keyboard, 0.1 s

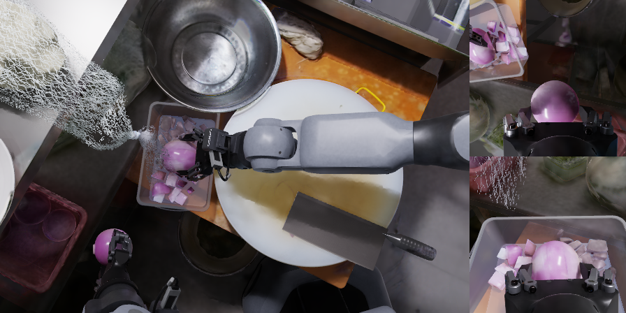R -129 988 162, -66 75 7, 10 0 99, 73. L -250 865 -45, -34 85 40, -35 28 -90, 73. Camera 1012, 0 99 16, 100 0 0

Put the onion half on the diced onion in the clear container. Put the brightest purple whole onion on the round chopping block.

R> f2 x40 L> d1 e1 x40
